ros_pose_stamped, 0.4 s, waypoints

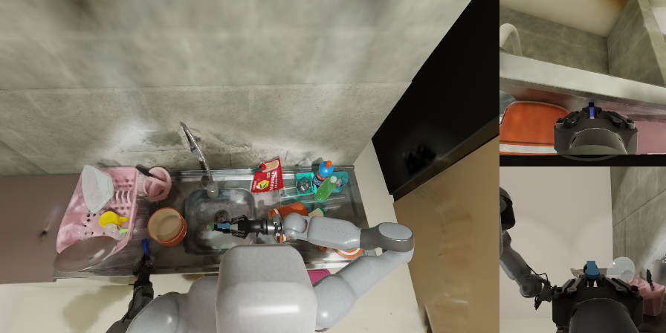R 281 98 403, -1 100 5, 100 2 -3, 20. L 235 467 133, 81 24 -54, -32 95 -5, 10. Camera 31 -9 1378, 47 -3 -88, -4 -100 1
right_pose: {position: {x: 0.2810, y: 0.0981, z: 0.4029}, orientation: {x: -0.492, y: -0.485, z: -0.500, w: 0.522}}
right_gripper: {position: 0.0198}
left_pose: {position: {x: 0.2349, y: 0.4673, z: 0.1332}, orientation: {x: -0.152, y: 0.865, z: 0.055, w: 0.476}}
left_gripper: {position: 0.0104}

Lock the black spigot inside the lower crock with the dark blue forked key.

right_pose: {position: {x: 0.2827, y: 0.1677, z: 0.2819}, orientation: {x: -0.586, y: -0.469, z: -0.504, w: 0.428}}
right_gripper: {position: 0.0079}
left_pose: {position: {x: 0.2165, y: 0.4692, z: 0.2326}, orientation: {x: 0.073, y: 0.902, z: 0.069, w: 0.420}}
left_gripper: {position: 0.0000}
